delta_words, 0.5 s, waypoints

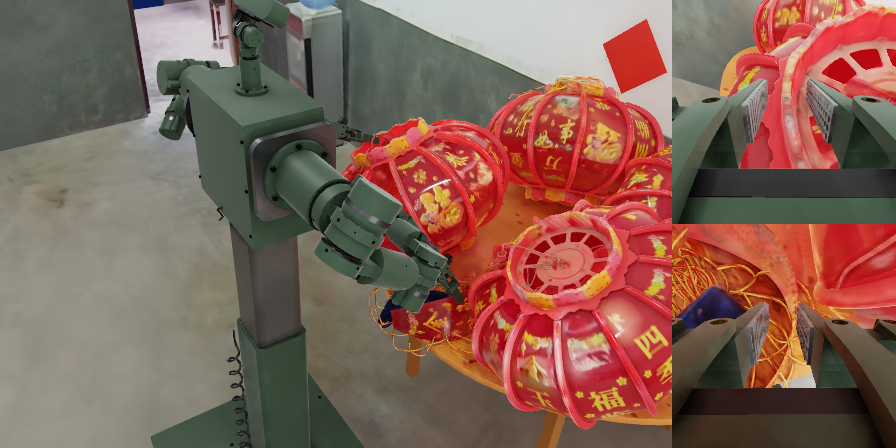R 339 1172 1352, 52 85 3, 42 -23 -88, 26. L 120 948 1880, 89 38 25, 41 -45 -79, 37. Base. Head 0 34. Camera 1298, 0 56 83, 100 0 0

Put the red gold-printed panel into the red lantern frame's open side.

R right 0 tipaway 0 close 26 L right 0 tipaway 0 close 37 B500500500
